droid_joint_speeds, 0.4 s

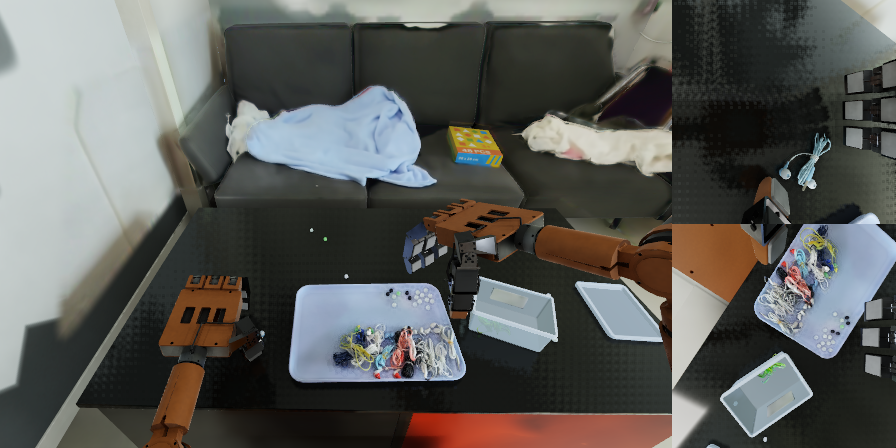R joints 142 -61 -107 -110 49 77 4, 482 -227 196, -44 -13 -89, -84 40 36, 114, tips -130 -32 146, -225 -161 110, -201 -193 108, -174 -219 95. L joints -84 -78 -50 106 -99 44 -79, 497 211 27, -10 -3 -99, 66 75 -9, 99, tips -132 46 139, -191 157 120, -167 188 118, -138 211 107. Torso joints 214. Base. Camera 86 0 668, 79 -1 -61, -1 -100 0

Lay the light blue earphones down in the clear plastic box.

[0.00, 0.00, 0.00, 0.00, 0.00, 0.00, 0.00, 0.00, 0.000, 0.000, 0.000, 0.000, 0.000, 0.000, 0.000, 0.000, 0.000, 0.000, 0.000, 0.000, -0.01, 0.02, 0.01, -0.12, 0.16, 0.00, -0.20, 0.45, 0.003, 0.016, -0.009, 0.059, -0.052, 0.010, 0.074, -0.070, 0.014, 0.075, -0.074, 0.023, 0.000, 0.000, 0.000, 0.000]
